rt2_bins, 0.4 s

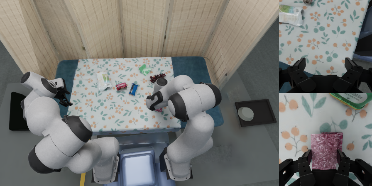R 395 -139 51, 0 0 -100, -22 -97 0, 52. L 352 470 264, 11 -32 -94, -94 -34 1, 85. Camera -174 29 1264, 49 -2 -87, -3 -100 1

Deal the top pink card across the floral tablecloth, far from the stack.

0 122 203 128 128 128 140 129 128 128 128 128 128 128 0
